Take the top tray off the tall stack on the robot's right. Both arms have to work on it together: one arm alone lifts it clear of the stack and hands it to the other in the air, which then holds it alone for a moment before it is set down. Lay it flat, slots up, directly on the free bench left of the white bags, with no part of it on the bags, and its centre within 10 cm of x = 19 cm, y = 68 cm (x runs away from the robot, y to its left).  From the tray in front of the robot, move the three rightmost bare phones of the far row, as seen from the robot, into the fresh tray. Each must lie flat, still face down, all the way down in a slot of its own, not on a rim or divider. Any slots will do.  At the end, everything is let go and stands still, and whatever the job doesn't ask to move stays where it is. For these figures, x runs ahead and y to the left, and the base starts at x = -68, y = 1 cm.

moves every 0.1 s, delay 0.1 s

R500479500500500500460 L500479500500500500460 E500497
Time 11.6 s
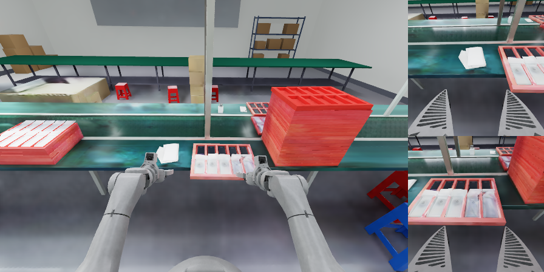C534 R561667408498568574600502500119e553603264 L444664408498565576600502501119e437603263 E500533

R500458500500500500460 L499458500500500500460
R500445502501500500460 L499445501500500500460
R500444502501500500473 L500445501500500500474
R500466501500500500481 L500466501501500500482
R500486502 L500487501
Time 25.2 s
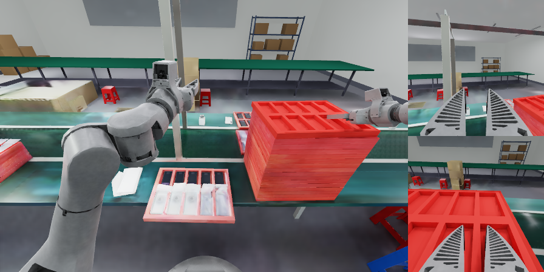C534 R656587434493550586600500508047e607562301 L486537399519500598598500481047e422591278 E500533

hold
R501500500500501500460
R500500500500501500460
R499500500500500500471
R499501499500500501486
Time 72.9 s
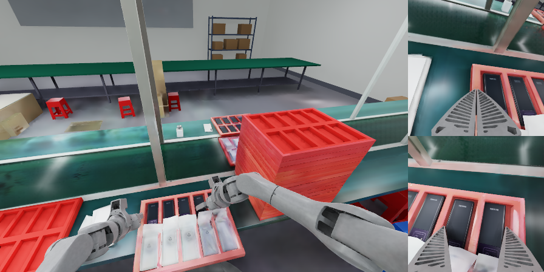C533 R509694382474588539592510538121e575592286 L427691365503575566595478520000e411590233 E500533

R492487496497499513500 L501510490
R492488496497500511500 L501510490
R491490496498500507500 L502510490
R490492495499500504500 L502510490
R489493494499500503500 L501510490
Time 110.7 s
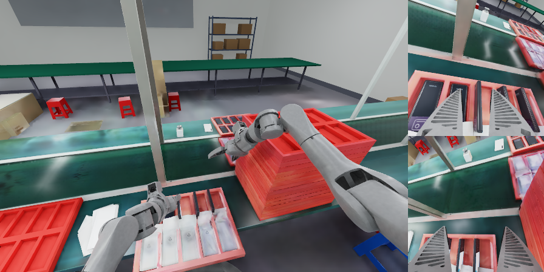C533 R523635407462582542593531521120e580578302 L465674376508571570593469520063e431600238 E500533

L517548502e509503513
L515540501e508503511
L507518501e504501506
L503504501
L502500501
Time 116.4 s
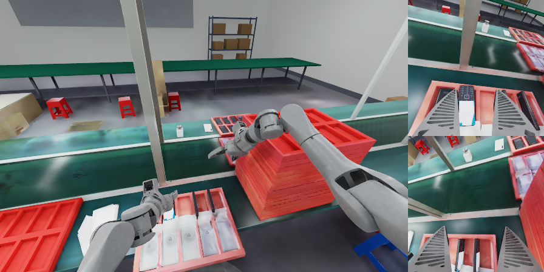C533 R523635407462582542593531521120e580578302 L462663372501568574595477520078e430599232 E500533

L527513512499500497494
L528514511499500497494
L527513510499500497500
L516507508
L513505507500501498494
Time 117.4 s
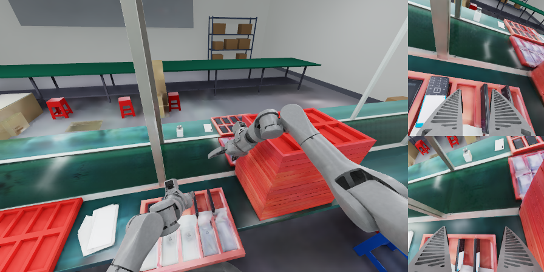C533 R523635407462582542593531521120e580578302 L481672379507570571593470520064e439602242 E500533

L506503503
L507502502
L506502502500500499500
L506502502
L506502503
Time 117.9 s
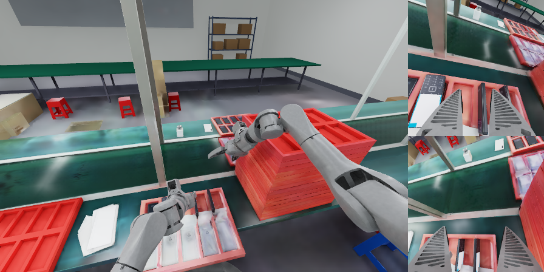C533 R523635407462582542593531521120e580578302 L483674380508570571593469521064e441602244 E500533

L504501502
L503501501
hold
hold
hold
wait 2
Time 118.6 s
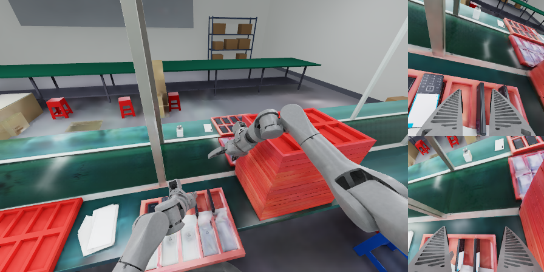C533 R523635407462582542593531521120e580578302 L484674380508570571593469521064e441602244 E500533

hold
hold
L504510501e502500504
L512531502499500499500e505500511
L517547502499501500500e509500515
L513540501e508500514
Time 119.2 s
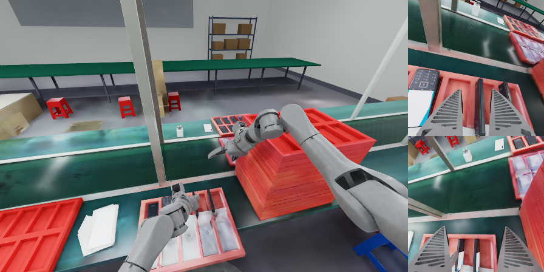C533 R523635407462582542593531521120e580578302 L488685381508571570593469520064e442602247 E500533

L506519500e504500507
L500504501
hold
hold
hold
L499500501500500500460
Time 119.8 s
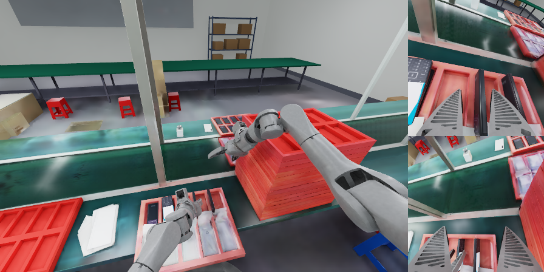C533 R523635407462582542593531521120e580578302 L490689381509571570593469520064e444602249 E500533

L500500501500500500460
L500500500500500500460
L501501499500500500480
L499501499500500500487
L499501500500500500488
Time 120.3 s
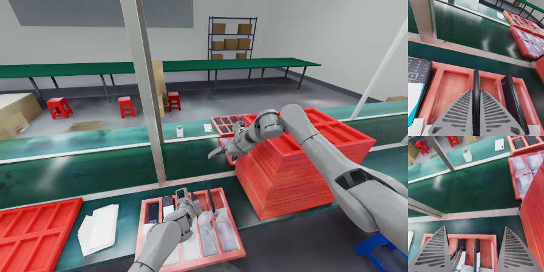C533 R523635407462582542593531521120e580578302 L491689382509570571593469519014e444602249 E500533

L499501500500500500488
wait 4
L496485499
L493469498
L486460495501500502490
L482460491501500504490
L474461486502499506490
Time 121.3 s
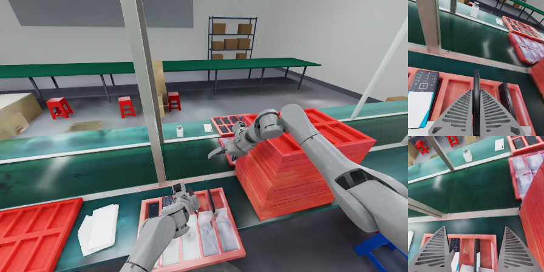C533 R523635407462582542593531521120e580578302 L486677381507570571594471519013e442602245 E500533

L469460484503499507490
L466461482504499508490
L465460482504499509490
L479477488502499506490
L492493495
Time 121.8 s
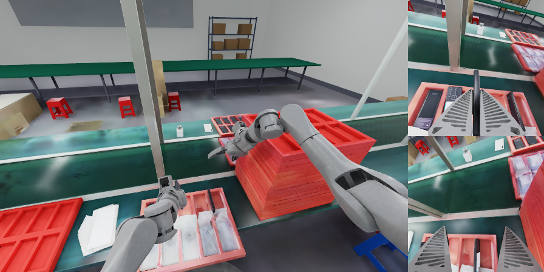C533 R523636407462582542593531521120e580578302 L472657374497566575596481520013e436601235 E500533

L499501498
hold
hold
L492502503e498500501
L473508510501499505490e495499504
L446515519501497511490e491499508
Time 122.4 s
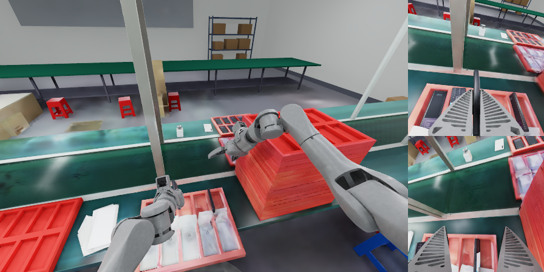C533 R523636407462582542593531521120e580578302 L468657374495565575596484521013e435601234 E500533

L421519526502496515490e487498512
L398518530502496518490e483497515
L382518528501496520490e481496516
L371516522499497522490e480495518
L367513514496497522490e479493519
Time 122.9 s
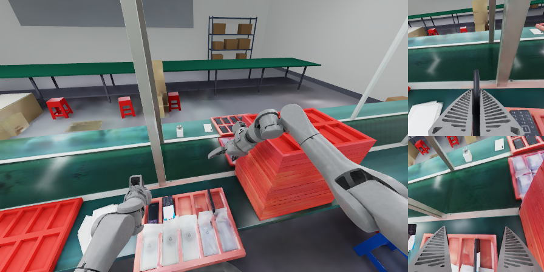C533 R523636407462582542593531521120e580578302 L419667384470559575595514527013e428599240 E500533

L367511503494497521490e479492519
L373509493492498519490e480491518
L384510483489499516490e481491516
L400511476488499512490e483491515
L417512473488499509490e485492513
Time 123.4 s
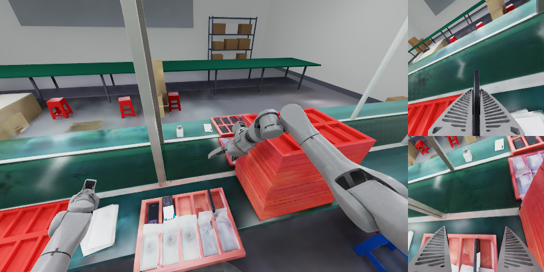C533 R523636407462582542593531521120e580578302 L355673379448556564584549525013e418595247 E500533

L436512473490499506490e488493510
L455509478492499503490e491494507
L475506487495500502490e495496505
L490501496e498498502
hold
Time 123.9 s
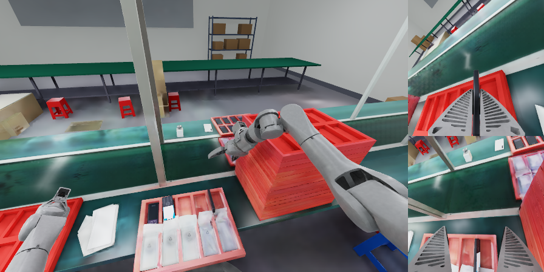C533 R523636407462582542593531521120e580578302 L330678367442560555579559518013e413592251 E500533

hold
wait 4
L499504501e500499503
L495513501e498498509
L491523500e496495515
L489527499e494494519
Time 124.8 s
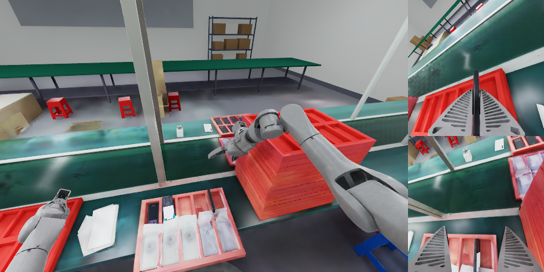C533 R523636407462582542593531521120e580578302 L328681368442560555579559518013e413592252 E500533

L492524499e494493518
L496516500e496495512
L499506501e499498506
L500502500
L500506499e500499504
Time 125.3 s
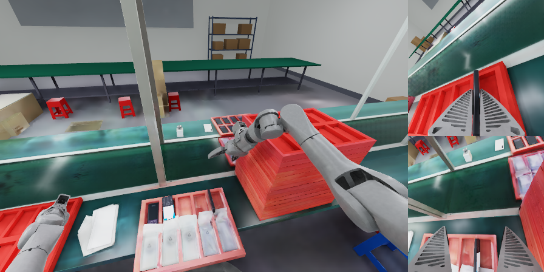C533 R523636407462582542593531521120e580578302 L325688367442560555579559518013e411590258 E500533

L500503500
L501502499
L501502499
L500502499
L500502499
L501502499
L501502498500500499514
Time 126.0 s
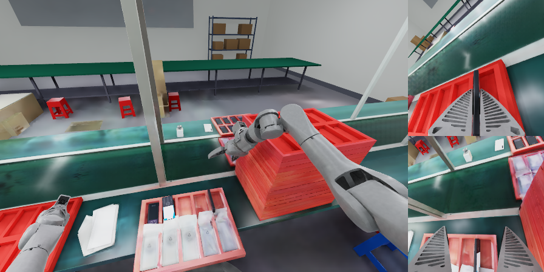C533 R523635407462582542593531521120e580578302 L325688367442560556578559518013e411590259 E500533

L501502498500500499512
L501501499500500500511
hold
hold
hold
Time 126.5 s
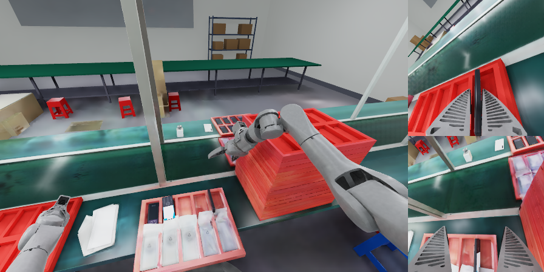C533 R523635407462582542593531521120e580578302 L325689367442560556579559518023e411590258 E500533

hold
L504497501
L507494502
L510493501500500499506
L512493501499500499506
L513492501499500500506
L514491502
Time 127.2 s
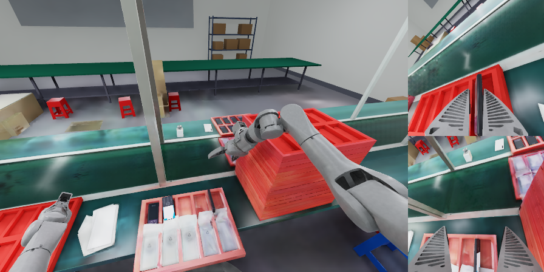C533 R523635407462582542593531521120e580578302 L329685368442560556579559519028e413592255 E500533

L519484503499500500510
L522477503499500500509
L523463503500500500519
L523453502500501500516
L520447503499501500520
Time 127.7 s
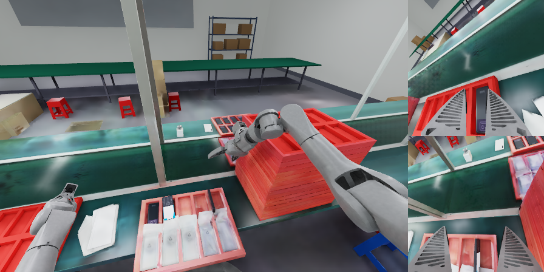C533 R523635407462582542593531521120e580578302 L338671371442560556579558519047e417595250 E500533

L518447502499500500513
L508467501500500501507
L502489500
L500501498
hold
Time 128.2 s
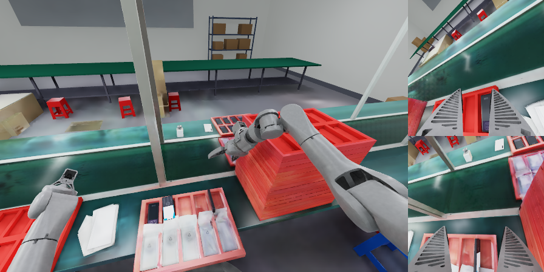C533 R523635407462582542593531521120e580578302 L344655372442560556579558519063e417595247 E500533

hold
hold
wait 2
L507504503500500499500e501501502
L526513511501502496500e506503502
L554524521504504492500e512506503
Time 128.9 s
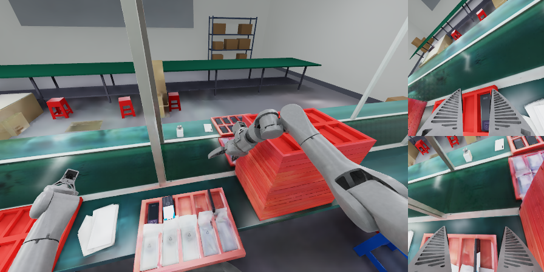C533 R523635407462582542593531521120e580578302 L346656372443560556579558518063e418595247 E500533

L583533530506506488500e519509502
L607537533507506484500e525511503
L625536531508505481500e530511503
L639531527509504478500e533511502
L647525519508503476500e536510502
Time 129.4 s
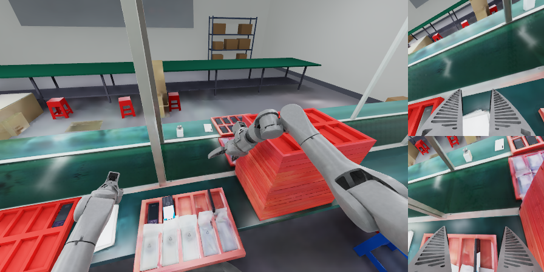C533 R523635407462582542593531521120e580578302 L396672388465565568593534515063e428599249 E500533

L649517510506501475500e538508502
L647508502504499474500e539506503
L638500494501497475500e538504503
L625495488499497476500e535502502
L609491485498497479500e531501501
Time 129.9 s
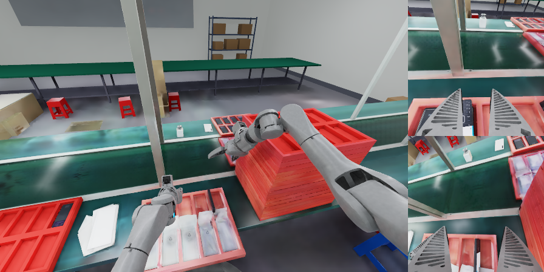C533 R523635407462582542593531521120e580578302 L469677391494568573598491516063e446602250 E500533

L588490483497497483500e526500501
L566491485496498487500e520499501
L538495491497498492500e512499501
L515498497499499496500e505500500
L503499500
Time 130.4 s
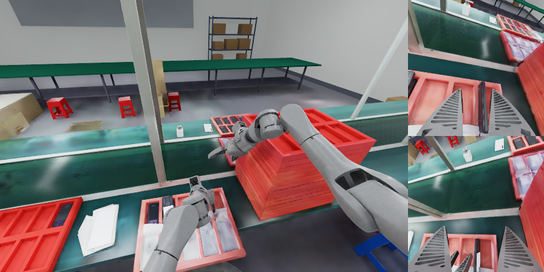C533 R523635407462582542593531521120e580578302 L504674385508571570593470519063e456602251 E500533

hold
hold
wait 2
L501505502e501500502
L507517503e503499507
L512531503e505498512
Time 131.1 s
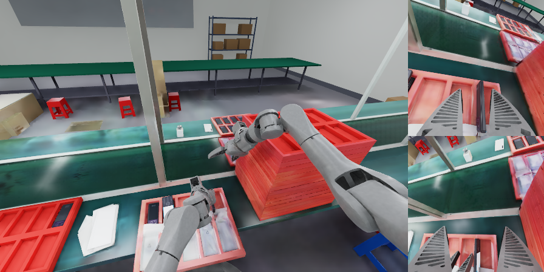C533 R523636407462582542593531521120e580578302 L505675385509571570593469520063e457602251 E500533

L514535503e506498515
L513532502e505498515
L508521502e503498511
L503508502e502499506
L501500502
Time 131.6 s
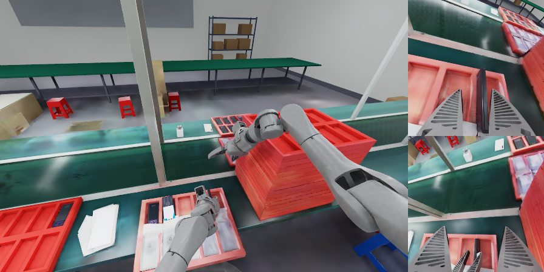C533 R523636407462582542593531521120e580578302 L510690385509571570593468520063e459602257 E500533

L501499501
hold
hold
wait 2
L501500501500501501460
L501500501500501501460
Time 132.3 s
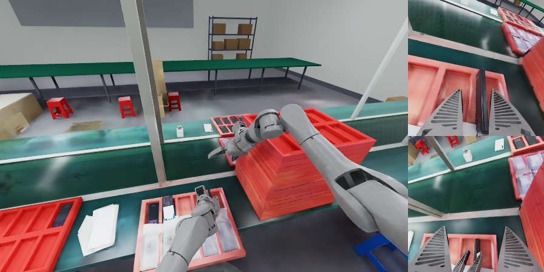C533 R523636407462582542593531521120e580578302 L510689385509571570593469520054e459601257 E500533

L500500500500500500460
L499501499500500500482
L499501499500500500488
L499502499500500500488
L499502499500500500488
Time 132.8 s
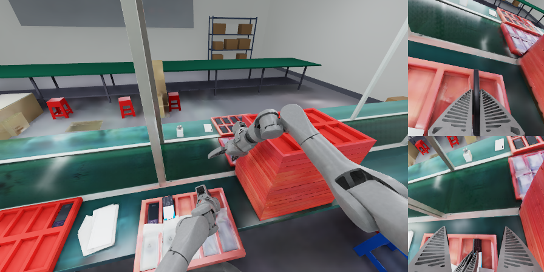C533 R523635407462582542593531521120e580578302 L511689386509570571593469519013e459601257 E500533

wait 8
L496485498
L493470498
L486461495501499502490
L480461491501499504490e485503485
L473461487502499506490e481503482
L466460486504499508490
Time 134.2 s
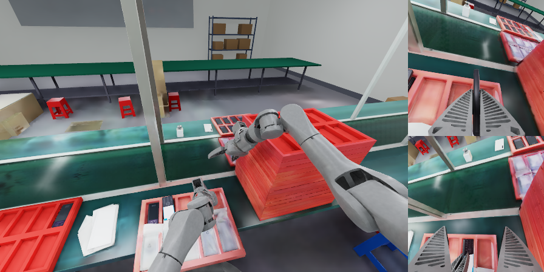C533 R523636407462582542593531521120e580578302 L504673384505569572594472520013e456602250 E500533

L465460483504499508490
L465460482504499509490
L478477488502500506490
L493494495
L499501498
